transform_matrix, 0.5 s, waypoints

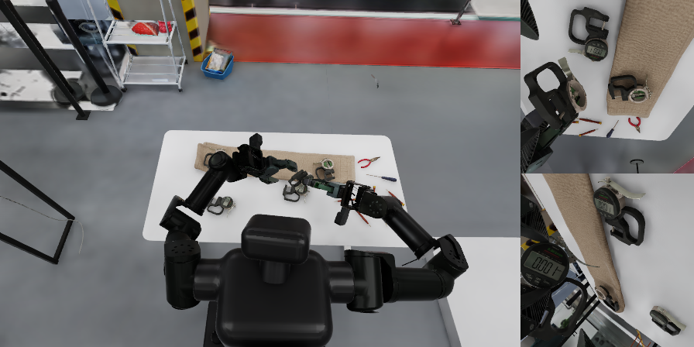R 480 -164 170, 54 71 -45, -35 68 64, 56. L 465 -83 211, 10 -70 -71, 8 -70 71, 96. Camera -153 37 1304, 50 0 -86, 2 -100 1
right matrix: -0.762 -0.352 0.544 0.480 0.192 0.679 0.709 -0.164 -0.619 0.644 -0.449 0.170; gripper: 0.056
left matrix: 0.992 0.081 0.098 0.465 0.127 -0.701 -0.701 -0.083 0.012 0.708 -0.706 0.211; gripper: 0.096

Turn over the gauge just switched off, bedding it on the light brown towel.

right matrix: -0.547 -0.659 0.517 0.510 0.052 0.589 0.806 -0.141 -0.836 0.468 -0.288 0.198; gripper: 0.015
left matrix: 0.952 0.294 0.084 0.483 0.262 -0.645 -0.718 -0.077 -0.157 0.706 -0.691 0.231
